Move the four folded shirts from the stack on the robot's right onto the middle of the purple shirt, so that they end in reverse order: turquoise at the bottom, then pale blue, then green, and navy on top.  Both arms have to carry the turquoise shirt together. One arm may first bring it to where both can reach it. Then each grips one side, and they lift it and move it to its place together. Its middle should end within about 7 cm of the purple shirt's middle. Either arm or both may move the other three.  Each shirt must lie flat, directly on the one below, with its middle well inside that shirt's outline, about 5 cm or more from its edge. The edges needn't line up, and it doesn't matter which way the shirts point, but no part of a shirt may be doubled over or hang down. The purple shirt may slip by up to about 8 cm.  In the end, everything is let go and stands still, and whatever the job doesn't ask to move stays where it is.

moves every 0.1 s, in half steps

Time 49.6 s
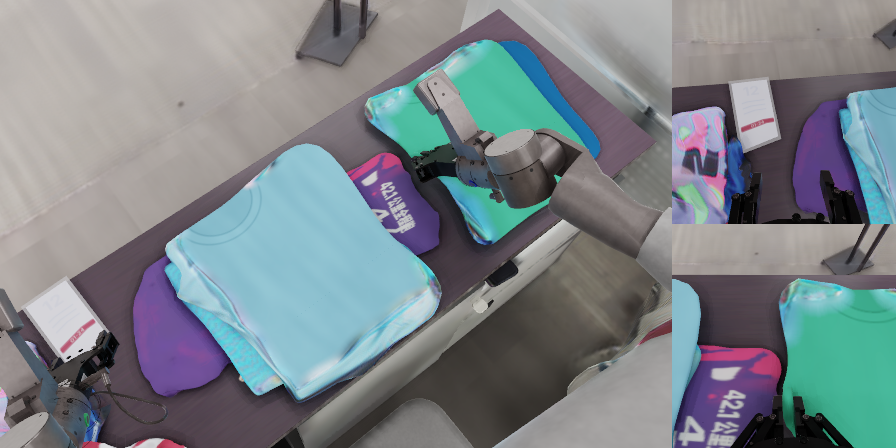C565 R534722383461577551580500561009e617650298 L422693295476576560585486552056e432638176

hold
hold
hold
R487478487
R474458474503498499492
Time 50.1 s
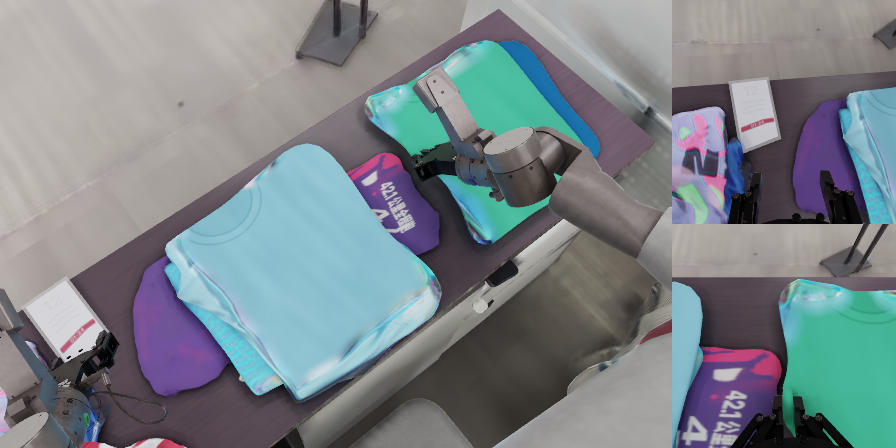C565 R533718383462577551580499560009e617650298 L422693295476576560585486552056e432638176

R458454459502496501492
R456466450499494502492
R452478445499494502492
R450486444
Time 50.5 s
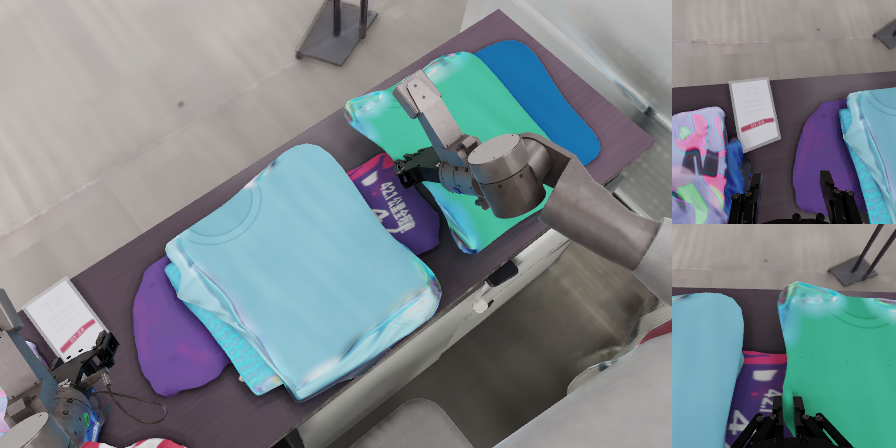C565 R525712374460576551578499562009e616653295 L422693295476576560585486552056e432638176

R447498438497494501492
R446500439499494502492
R447500442500494500492e471528474
R443502440499494502492
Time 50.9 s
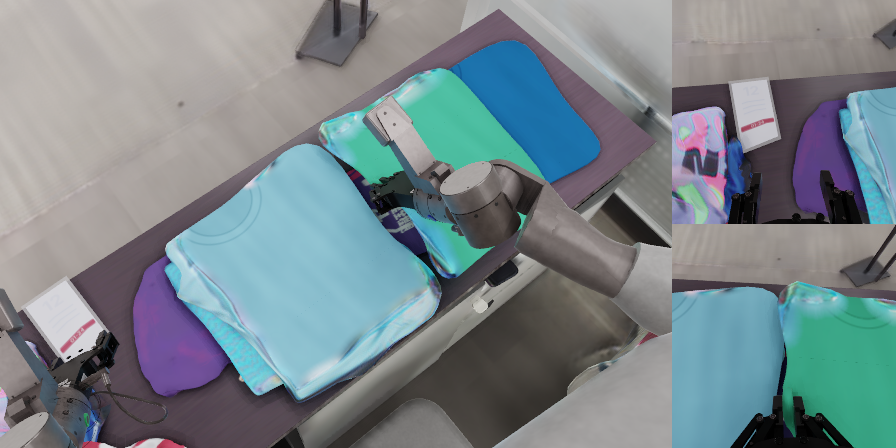C565 R515711363459576550576499565009e611657291 L422693295476576560585486552056e432638176

R445502441499494502492
R447502442497494501492
R445500441497494501492
R444498443
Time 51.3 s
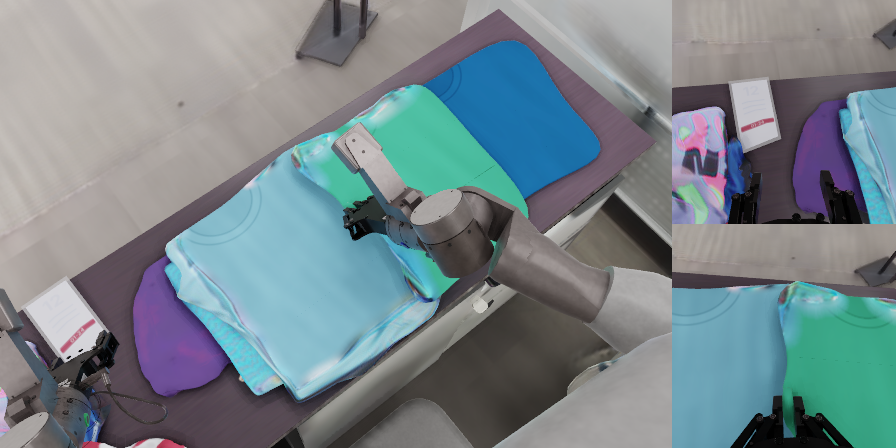C565 R505712353457577548574499567009e605661287 L422693295476576560585486552056e432638176

R445500441500494500492
R445500441499492502492
R447500442499494502492
R447500442500494500492
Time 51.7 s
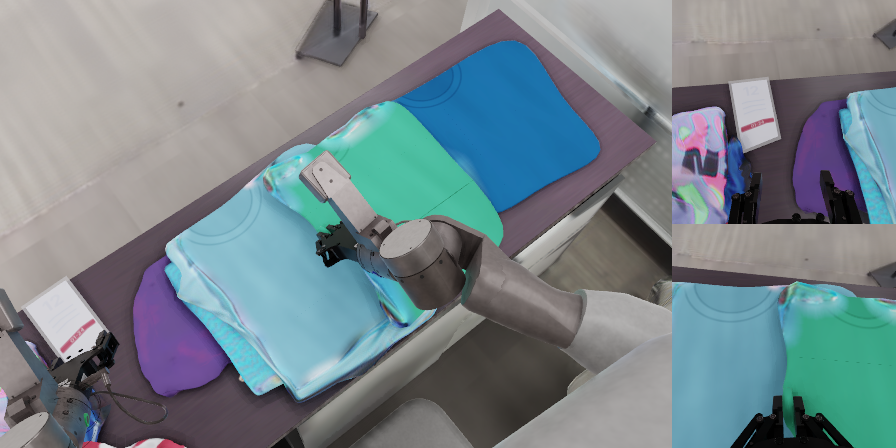C565 R495711343455576547572499570009e599664284 L422693295476576560585486552056e432638176

R446500439500494500492
R448500441499494502492
R448502441497494501492
R447504442
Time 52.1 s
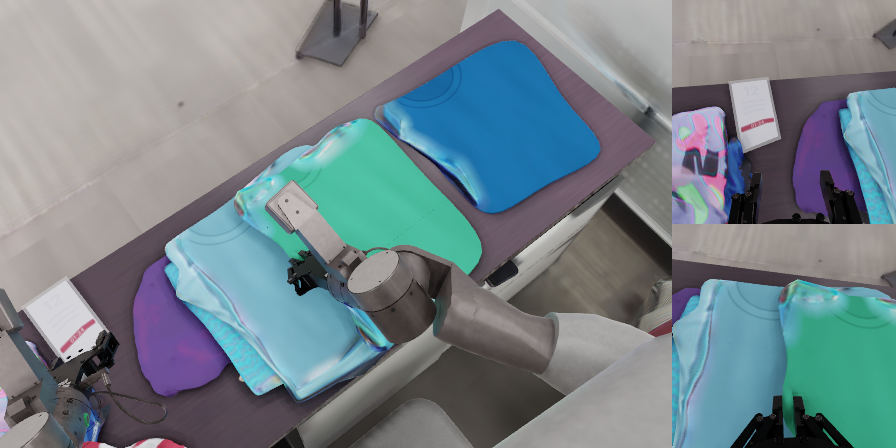C565 R487711333454576545570499572009e593667281 L422693295476576560585486552056e432638176

R445508441500494500492
R446512439
R451518443
R450522442497496501492
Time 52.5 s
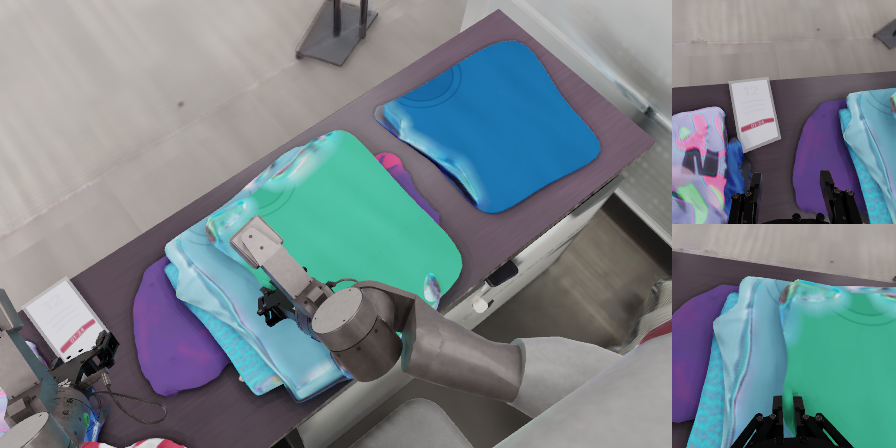C565 R477713323453576545568499573009e585668277 L422693295476576560585486552056e432638176

R456526450
R464526460
R472522466
R483512478
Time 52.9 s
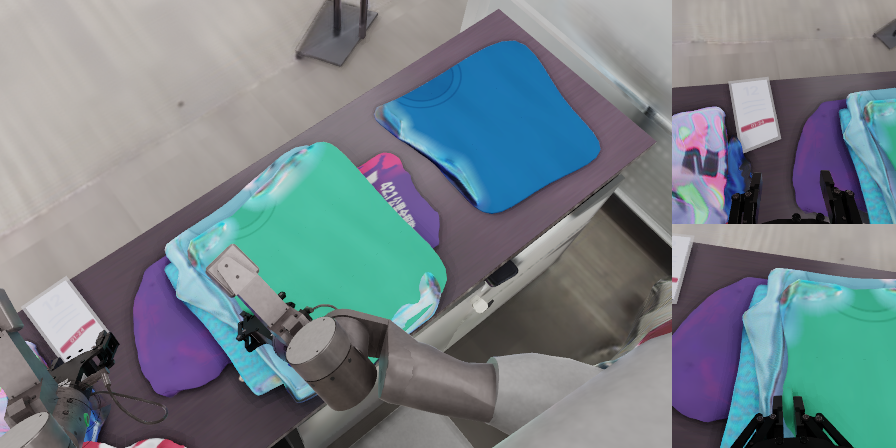C565 R469718315452576543567500574009e579669274 L422693295476576560585486552056e432638176

R486512481
R486512484e490498512
R486514481e489498514
R489510488
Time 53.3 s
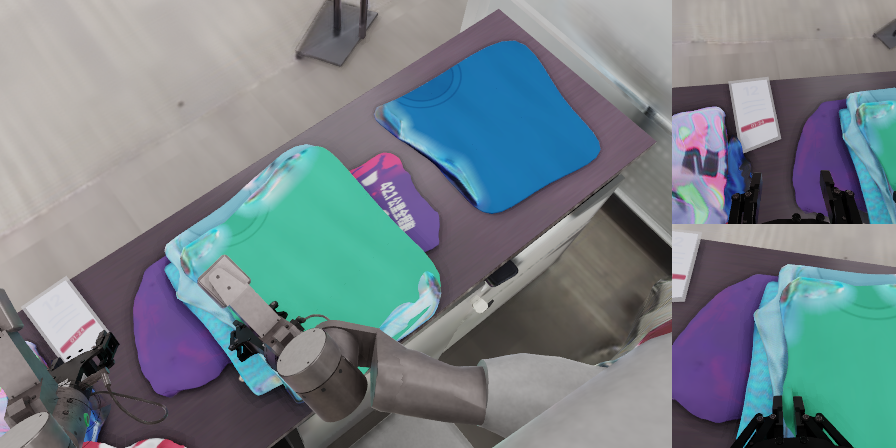C565 R467720313452576543567500574009e577669275 L422693295476576560585486552056e432638176

R491510487
R491510485
R491510485
R490510486e492498512
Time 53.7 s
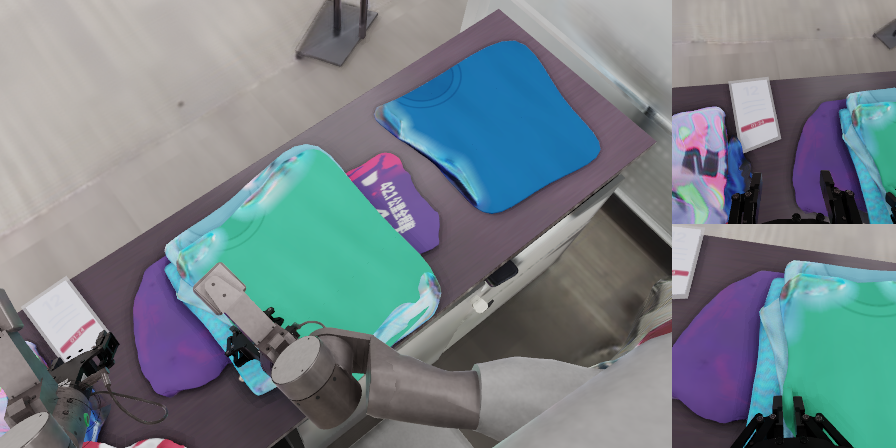C565 R465722311452576543568500574009e576669275 L422693295476576560585486552056e432638176

R492506490e494498517
R498502496
hold
hold
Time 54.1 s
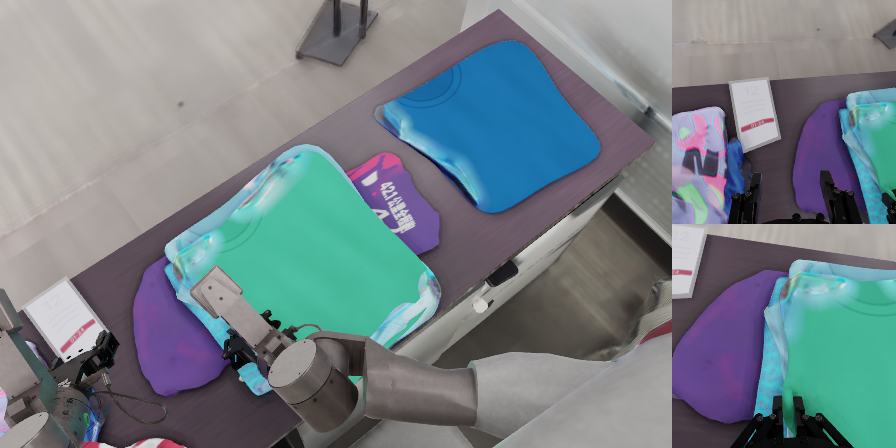C565 R465723310452576543567500574009e576668277 L422693295476576560585486552056e432638176

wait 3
R499494497500500500540
R501488498500500500540
R515472514500500500540
R532464532500500500521
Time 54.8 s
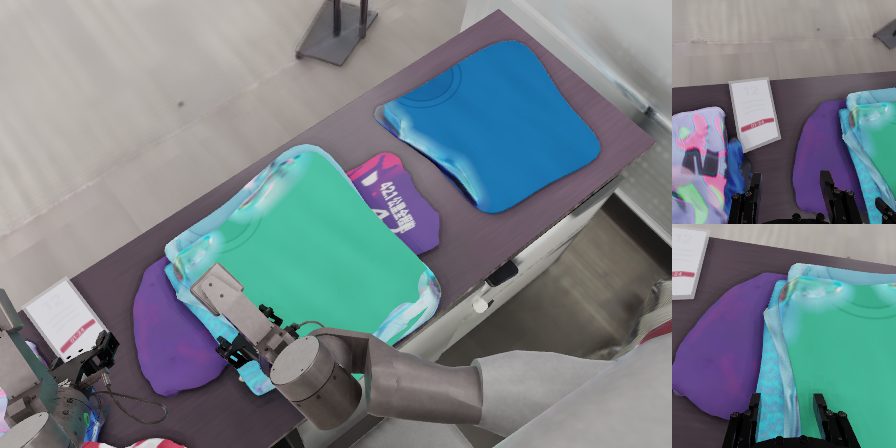C565 R466719311452577543567500574052e577668278 L422693295476576560585486552056e432638176

R544468550500502500508
R549480550
R549490553
R551496554
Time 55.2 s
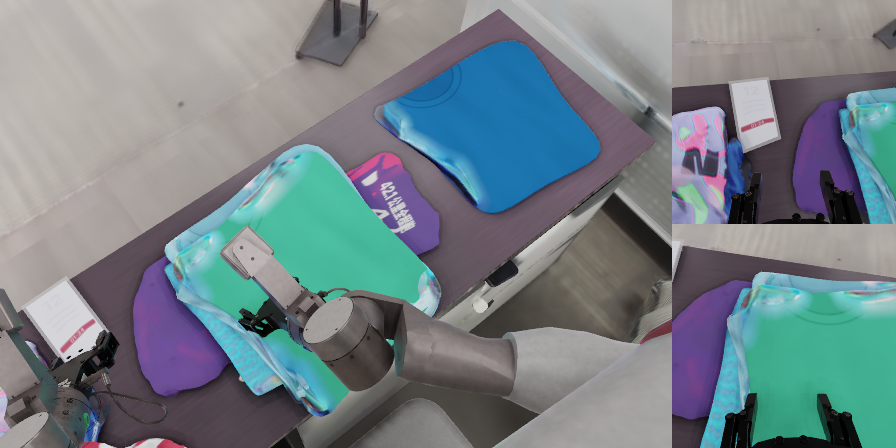C565 R475715321452577543567500574056e585667282 L422693295476576560585486552056e432638176

R553500555
R554500553501504498500
R554502553
R550500551
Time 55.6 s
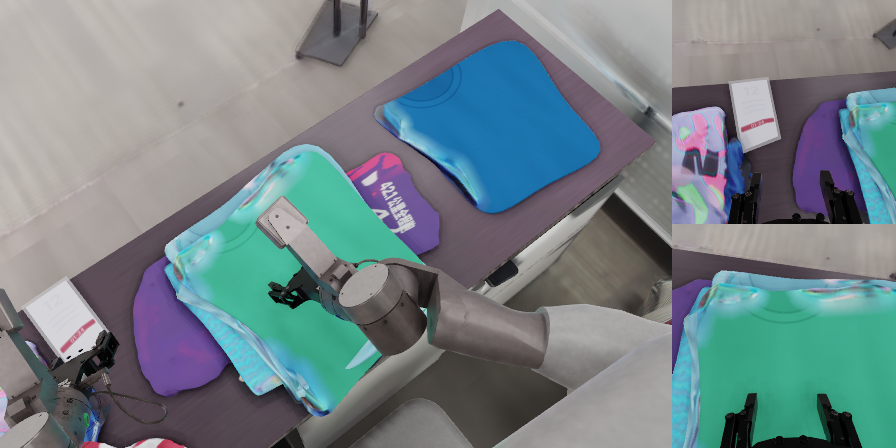C565 R485715331453577544568500573056e594665286 L422693295476576560585486552056e432638176

R554500553
R553500555502502501500
R553500555
R554500553500504500500e538484508
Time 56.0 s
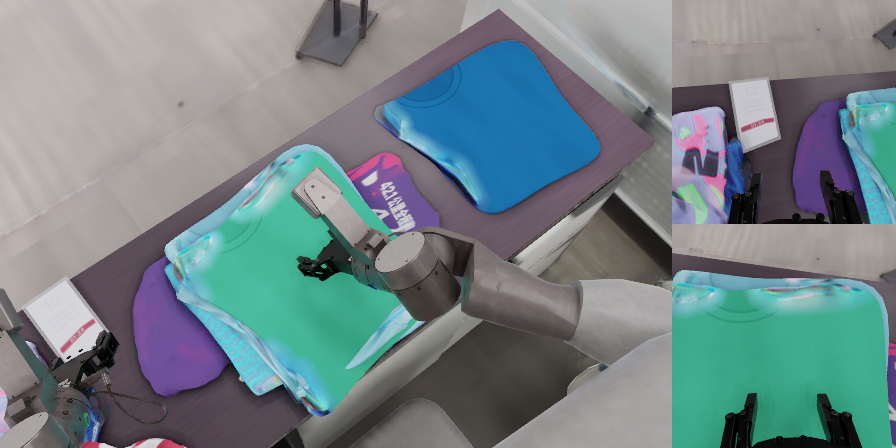C565 R495715342453576544569500573056e603661291 L422693295476576560585486552056e432638176

R552500552e535484505
R555502552
R554500553
R554500556501504498500
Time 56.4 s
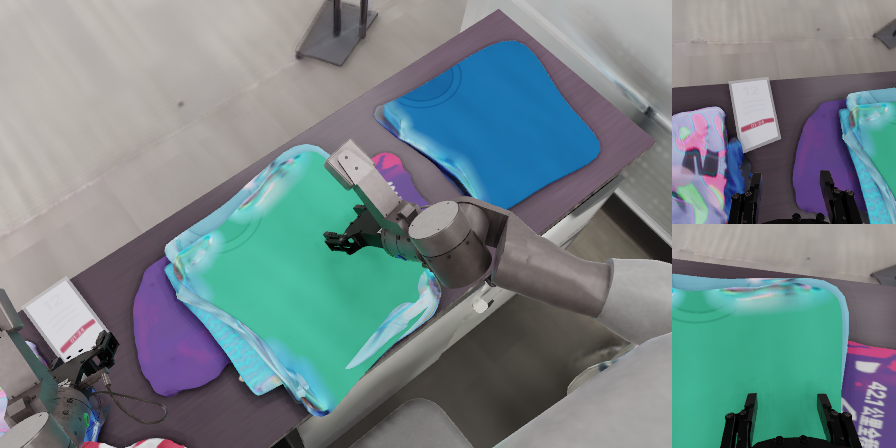C565 R504715351453576544569501572056e610657294 L422693295476576560585486552056e432638176

R554502556
R554504553
R554504553
R555506554
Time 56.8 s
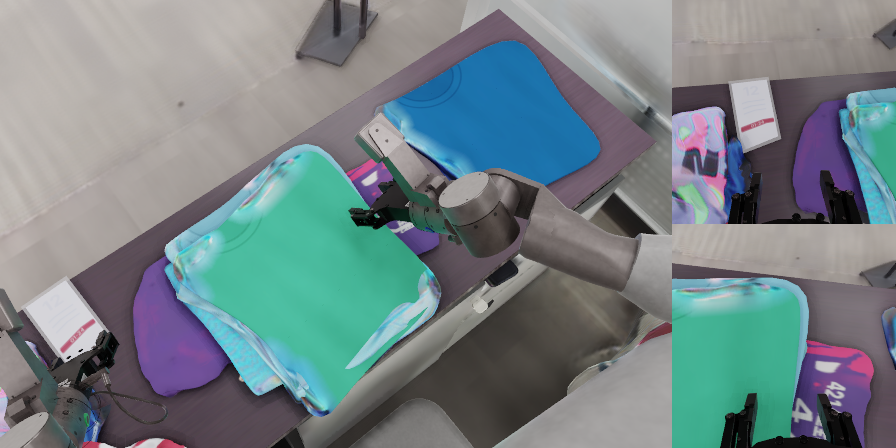C565 R514715362453576545570501571056e615652297 L422693295476576560585486552056e432638176

R555508554501504498500e521484504
R555510554e518486502
R553514551
R556516553
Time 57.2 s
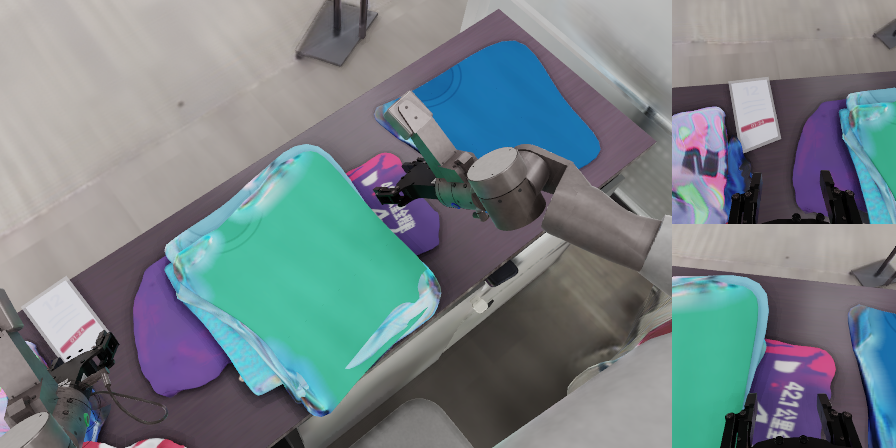C565 R524717372454576546571501571056e619648299 L422693295476576560585486552056e432638176

R555518552501504498500
R554518553
R552520552
R553518555
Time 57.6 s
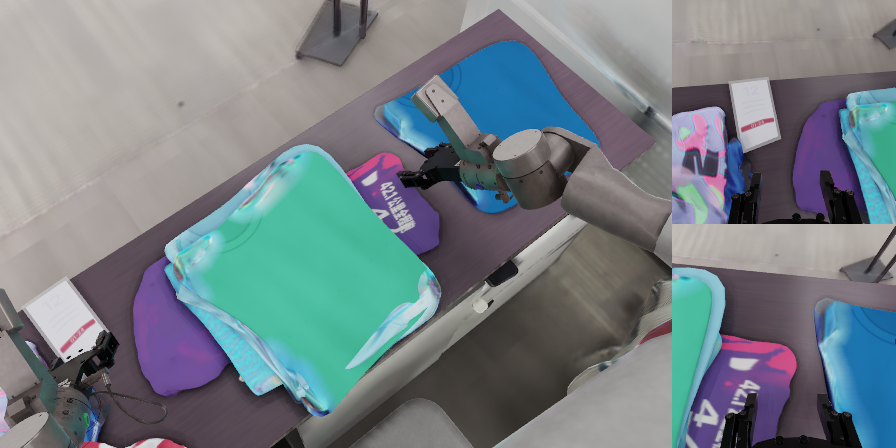C565 R533721381455576546572500570056e621645301 L422693295476576560585486552056e432638176

R534510536
R528512530501504498500
R525516528
R529520528
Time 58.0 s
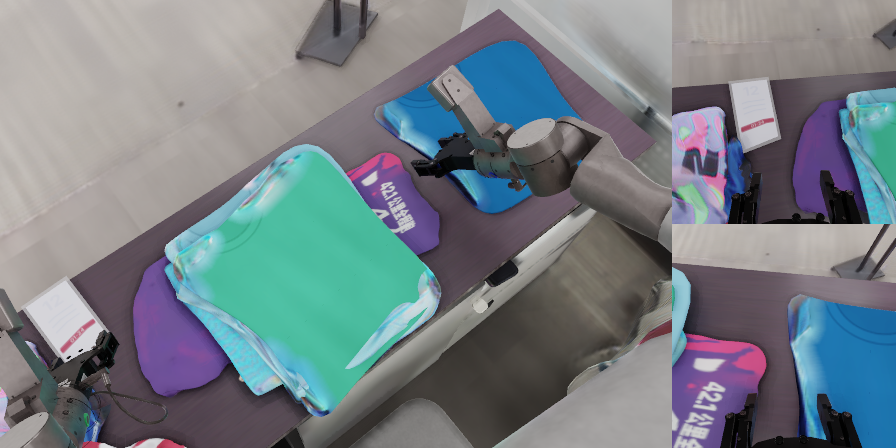C565 R539724387456576547573500569056e621644303 L422693295476576560585486552056e432638176

R518512516
R509514508
R502518504
R503522502
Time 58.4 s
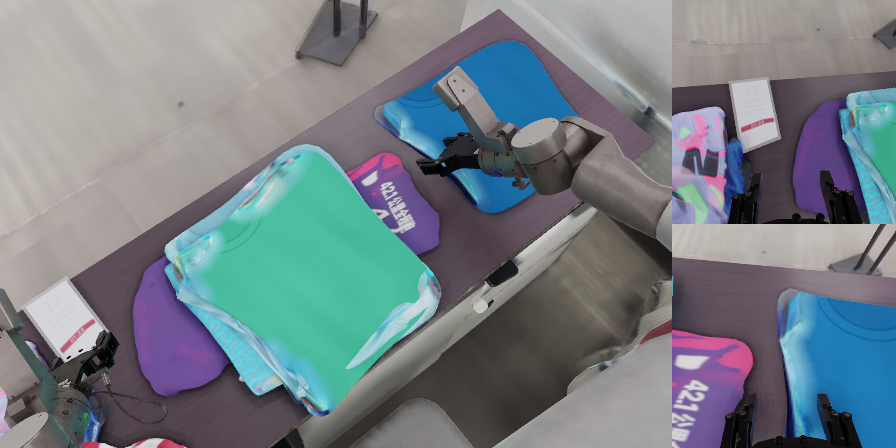C565 R541727389456576547573499569056e620645303 L422693295476576560585486552056e432638176

R501518503
R502516501e490514494
R502516501
R502516501
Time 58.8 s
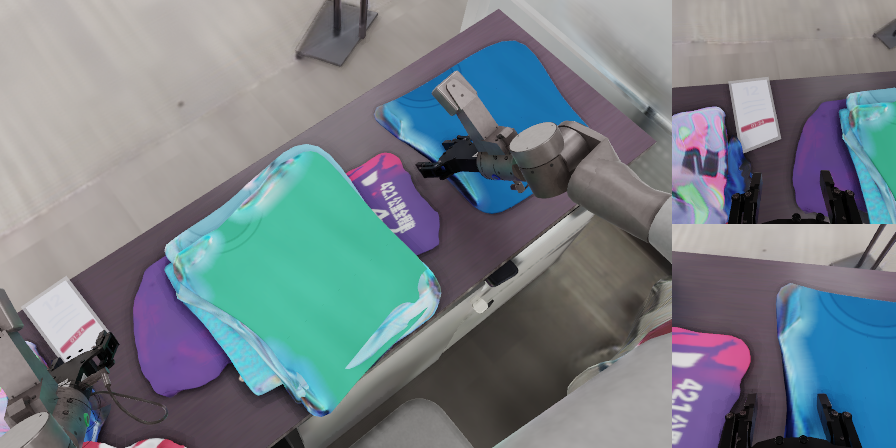C565 R541730390456576547573499569056e619646303 L422693295476576560585486552056e432638176

R503516502
R500508500
R501506498
R502506497
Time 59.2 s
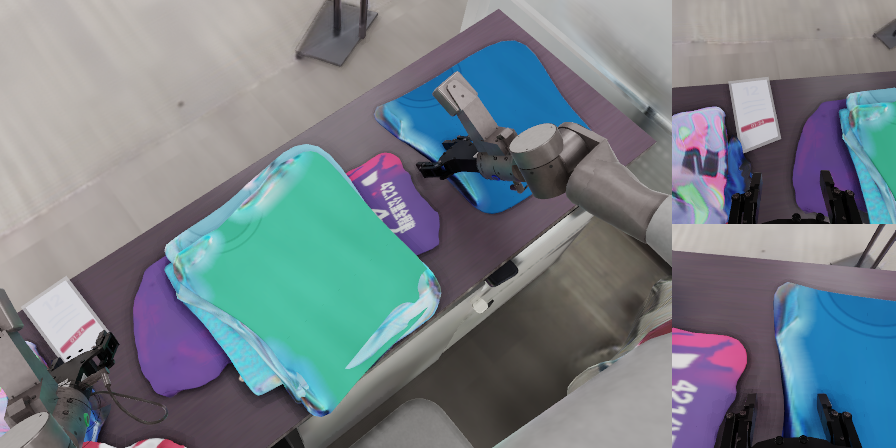C565 R541731390456576548573499569056e618647303 L422693295476576560585486552056e432638176

R500506496
R500506496
R500506496
R502506497
R502504497
R502504497
R502504497
R502504497
R502504497
R501504498
R500508496498500499460
R500510496498500499460
R495510492497500501460
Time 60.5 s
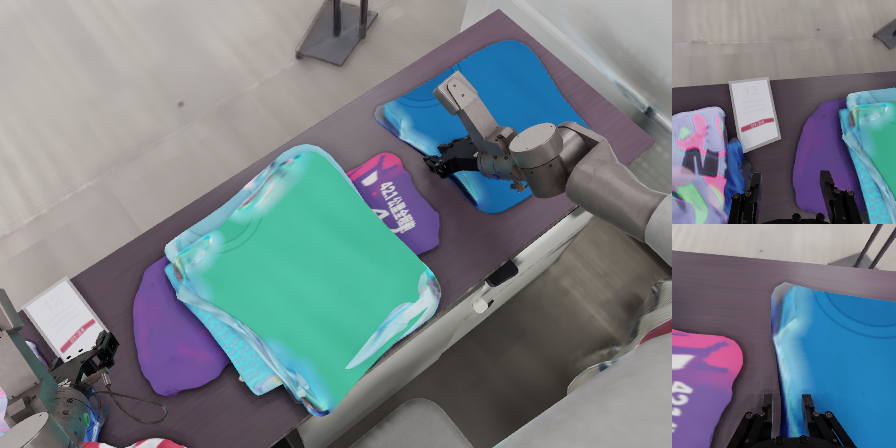C565 R541731391456576548573499568020e618647303 L422693295476576560585486552056e432638176

R496508491497500501474
R502506497498500499488
R504502498501500498492
R503502499501500498492
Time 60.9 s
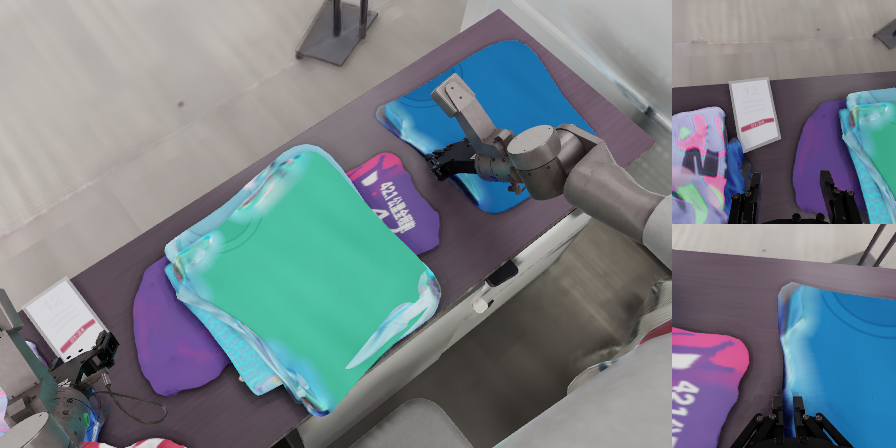C565 R541732390456576547573500568009e618647303 L422693295476576560585486552056e432638176

R503502499500500500492
R499488494
R495474490
R482452484
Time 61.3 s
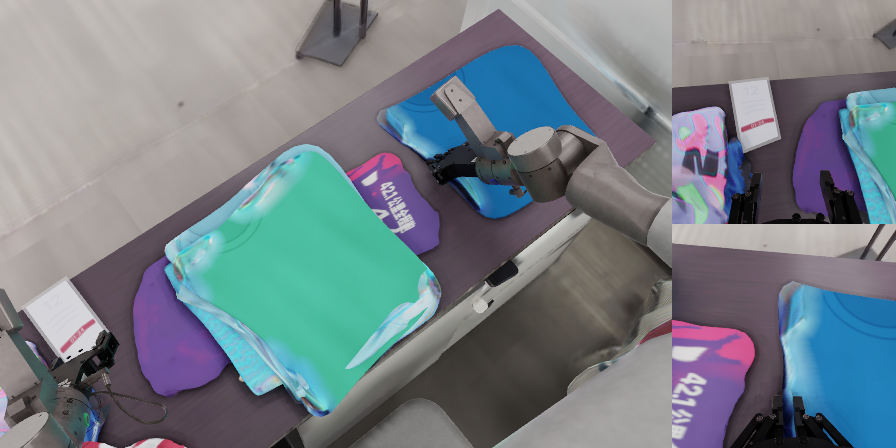C565 R541730387457578546573500568009e619647302 L422693295476576560585486552056e432638176

R471432486
R466422486
R466424486503498502492
R465426485
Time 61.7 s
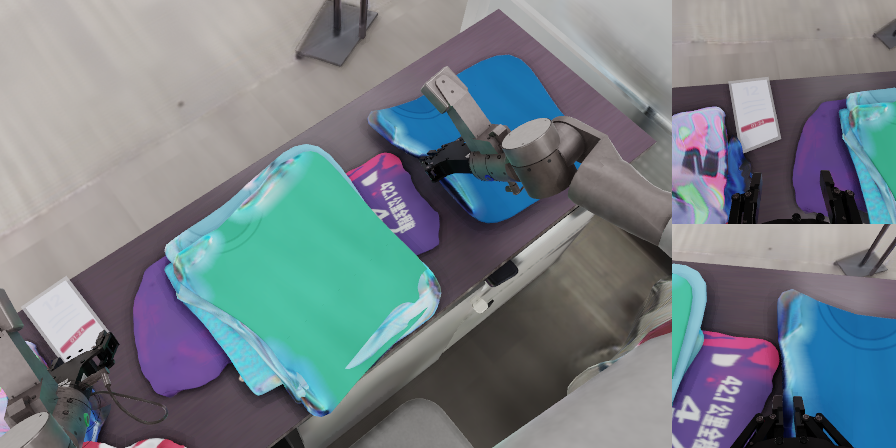C565 R537720383457578545573500568009e622645301 L422693295476576560585486552056e432638176

R461426482505498503492
R475450491505498503492
R486472503
R496484510e498506496
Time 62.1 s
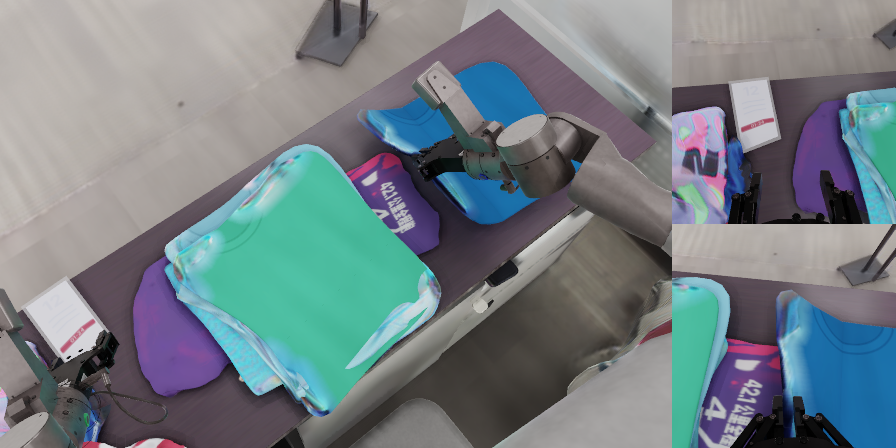C565 R533713379457578545572500569009e623645300 L422693295476576560585486552056e432638176

R495484511
R492484509
R494484510
R495486508
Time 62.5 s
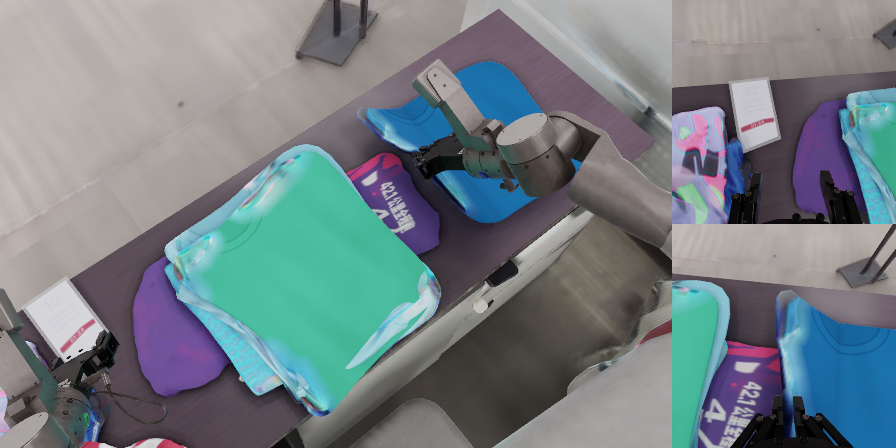C565 R532712380456577546572500569009e622645300 L422693295476576560585486552056e432638176

R498490506
R498496503
hold
hold
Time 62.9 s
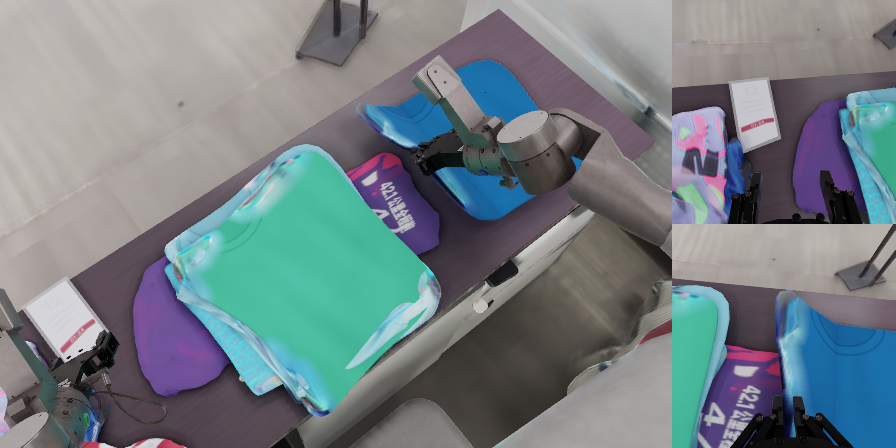C565 R532711381456577547572499569009e622645300 L422693295476576560585486552056e432638176

hold
R485486483
R468470468
R451468454499496502492
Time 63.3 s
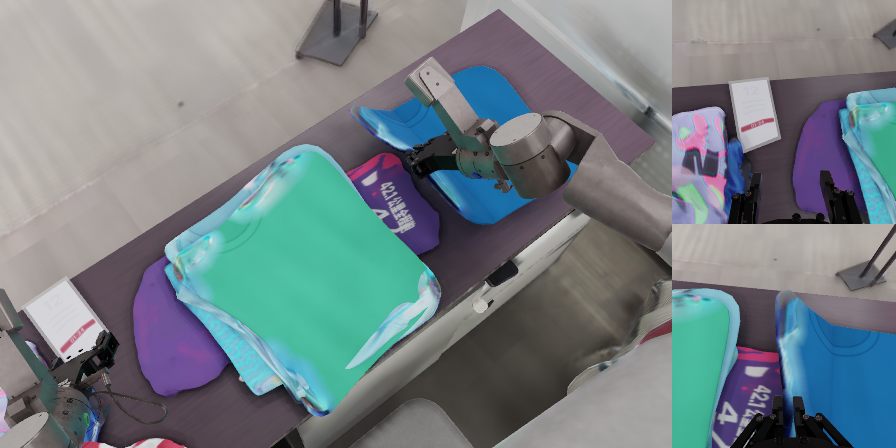C565 R528708377456577547572499569009e621647299 L422693295476576560585486552056e432638176

R450476452
R447486449499496502492
R444492447
R444498447499496502492
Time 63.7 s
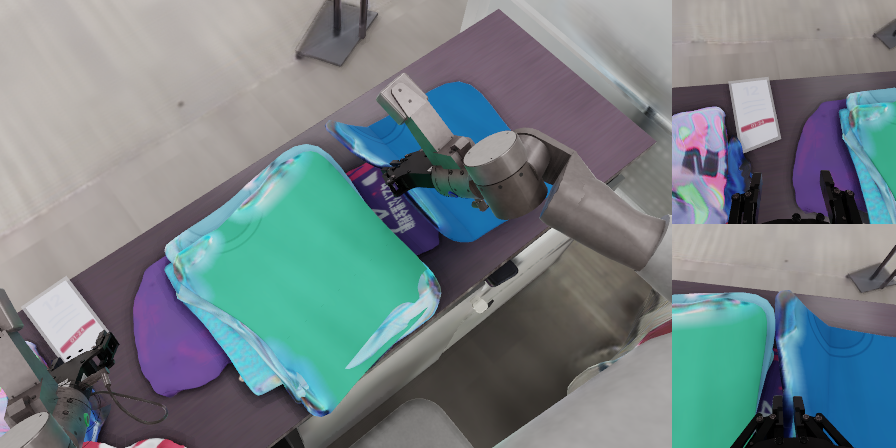C565 R519706367455577546571499570009e617652296 L422693295476576560585486552056e432638176

R444498447
R446498447500496500492
R445498446499494502492
R445498446
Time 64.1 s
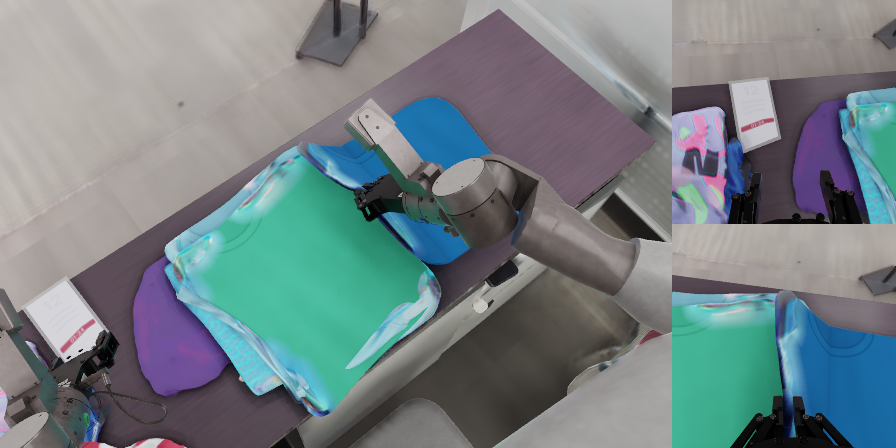C565 R509705358454577545569500572009e611657293 L422693295476576560585486552056e432638176

R447498449500496500492
R445498446
R444498447501496503492
R445498446
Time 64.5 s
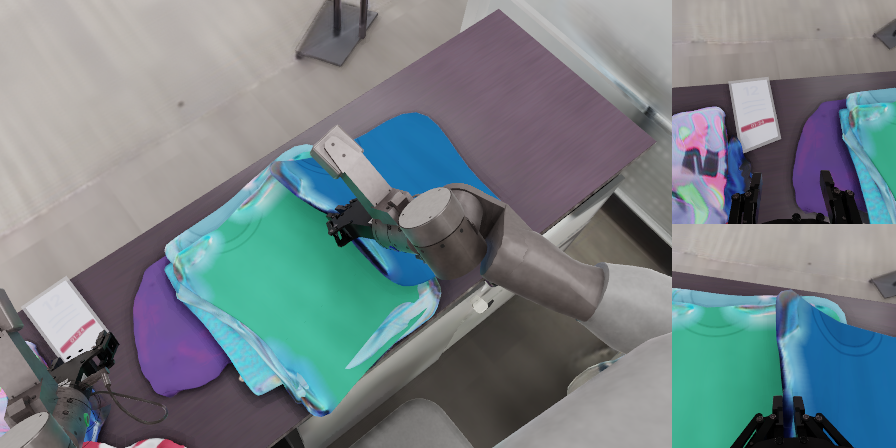C565 R499705348453577544568499573009e603661290 L422693295476576560585486552056e432638176

R446498447499496502492
R445498446e463514495
R446500447500496500492e462512497
R446500447500494500492
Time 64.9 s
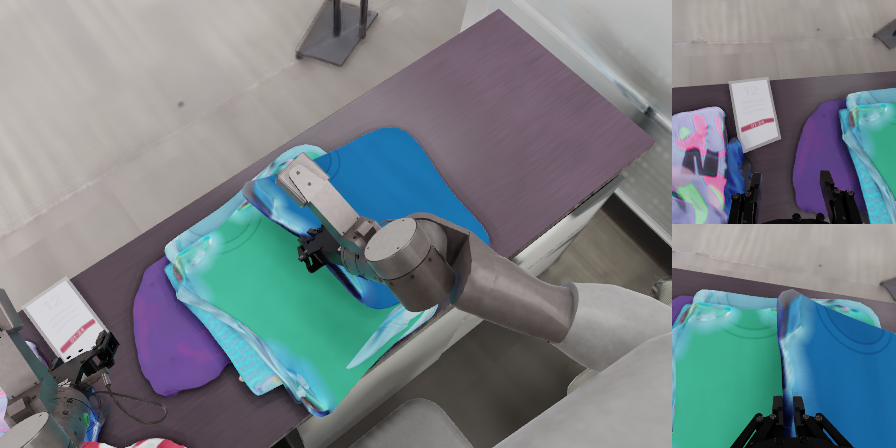C565 R489705338452576543567499575009e596664287 L422693295476576560585486552056e432638176

R445500446
R446502447500496500492
R446506447
R448514448497496501492
